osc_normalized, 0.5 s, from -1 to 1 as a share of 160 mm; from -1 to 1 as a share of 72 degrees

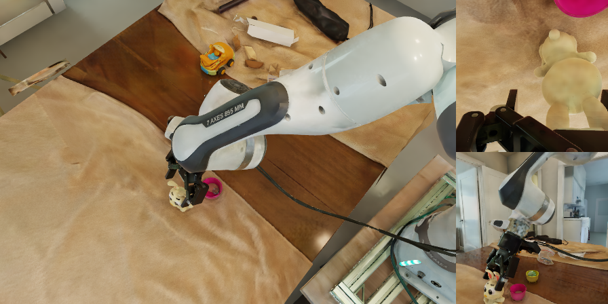R 511 395 87, 5 55 -83, -98 17 5, 88. Camera 186 478 896, 36 -28 -89, -65 -76 -2

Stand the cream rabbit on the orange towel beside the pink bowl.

[-0.016, -0.208, 0.426, 0.000, 0.000, 0.000, -0.99]
